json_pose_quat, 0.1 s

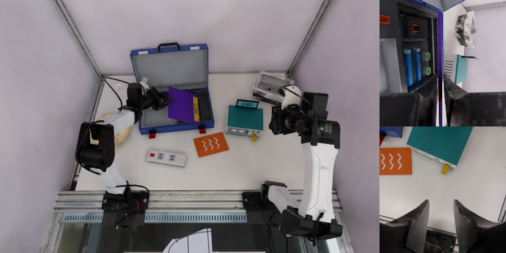R 219 -304 286, 68 18 -71, 25 -97 0, 32. L 436 116 155, 66 -64 -38, 4 -48 88, 5. Camera -179 -3 962, 50 3 -86, 0 -100 -3
{"right": {"position": [0.219, -0.304, 0.286], "rotation": [0.050, -0.917, -0.117, -0.379], "gripper": 0.032}, "left": {"position": [0.436, 0.116, 0.155], "rotation": [0.469, 0.808, 0.197, 0.297], "gripper": 0.005}}

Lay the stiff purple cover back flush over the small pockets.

{"right": {"gripper": 0.033}, "left": {"position": [0.466, 0.090, 0.163], "rotation": [0.475, 0.786, 0.203, 0.339], "gripper": 0.000}}
